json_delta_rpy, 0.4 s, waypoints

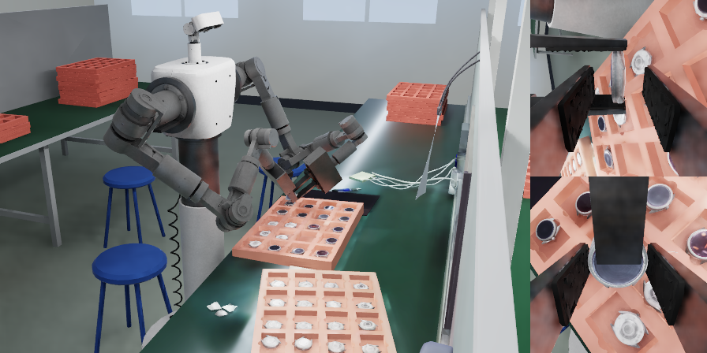R 296 136 123, 28 52 -80, 73 -66 -18, 41. L 311 151 128, -62 -54 -57, 29 52 -80, 34. Camera 851 -1681 888, -32 88 -34, 94 34 0

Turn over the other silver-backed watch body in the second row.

{"right": {"grip": 0.36}, "left": {"position": {"x": 21.4, "y": 18.1, "z": 19.8}, "rotation": {"roll": -0.1, "pitch": -0.2, "yaw": 0.1}}}
